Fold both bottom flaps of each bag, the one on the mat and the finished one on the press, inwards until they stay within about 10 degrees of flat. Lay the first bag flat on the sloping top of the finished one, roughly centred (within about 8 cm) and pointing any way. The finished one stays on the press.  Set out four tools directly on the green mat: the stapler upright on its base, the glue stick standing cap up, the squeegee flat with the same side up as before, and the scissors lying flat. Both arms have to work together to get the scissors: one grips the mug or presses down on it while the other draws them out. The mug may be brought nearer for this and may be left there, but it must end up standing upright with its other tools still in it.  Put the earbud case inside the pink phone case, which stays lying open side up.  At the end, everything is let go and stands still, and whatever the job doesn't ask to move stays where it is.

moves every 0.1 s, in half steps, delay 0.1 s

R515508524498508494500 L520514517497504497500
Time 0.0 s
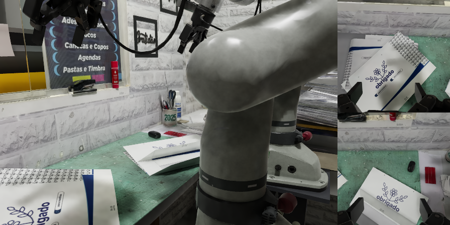C511 R513492506458587526552500585088e633446414 L441491385459588524549499587088e580447327

R529514549496516490500 L542530533495508494500
R539518567495522485500 L555538545493508492500
R521508540498512491500 L534522527496504495500
R521508537498512491500 L532522525495504497500
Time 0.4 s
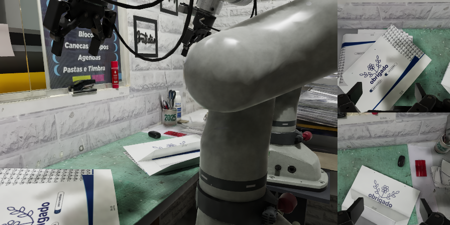C511 R518495514467590528561498579088e627441413 L449497391463590522553501585088e581448325

R529512546496516490500 L540528531495508494500
R539518564494522487500 L554538544493510492500
R521510543496512493500 L534522527497504497500
R520506538498512491500 L532522525496504495500
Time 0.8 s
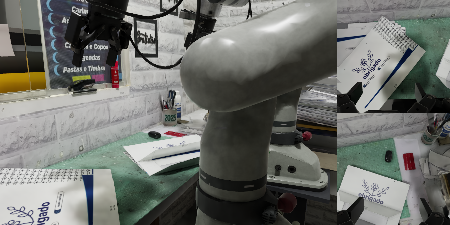C511 R524498524476593528569496572088e619435415 L457503398468592520557502582088e580449322

R529512546496516490500 L540528531495506494500
R539518564495522485500 L554540544493510492500
R521510543496512493500 L533524529495504497500
R520508538499512493500 L532522525496504495500
